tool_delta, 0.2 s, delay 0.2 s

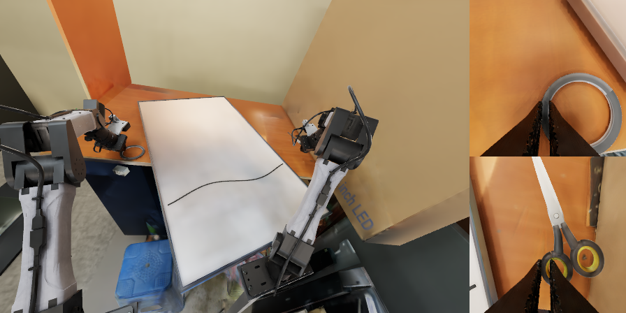R 411 484 653, -2 88 47, 98 -9 20, 12. L -404 551 586, 7 86 50, 99 -1 -12, 11. Camera 566, 10 66 74, 99 -16 0

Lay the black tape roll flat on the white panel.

R502499500501501499488 L517496473503505501490
